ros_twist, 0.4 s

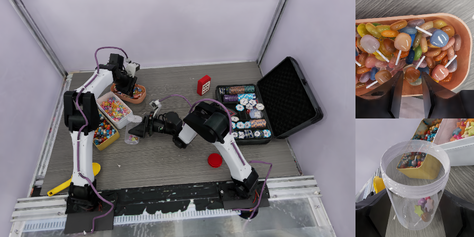R 290 136 80, 29 96 2, 69 -19 -70, 64. L 527 176 47, 40 -26 -88, -53 -85 1, 28. Camera -194 -40 894, 54 -2 -84, -7 -100 -2

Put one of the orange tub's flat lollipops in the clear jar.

right_twist: {linear: {x: 0.000, y: 0.000, z: 0.000}, angular: {x: 0.00, y: 0.00, z: 0.00}}
right_gripper: {position: 0.022}
left_twist: {linear: {x: -0.001, y: 0.000, z: 0.002}, angular: {x: 0.00, y: 0.00, z: 0.00}}
left_gripper: {position: 0.027}
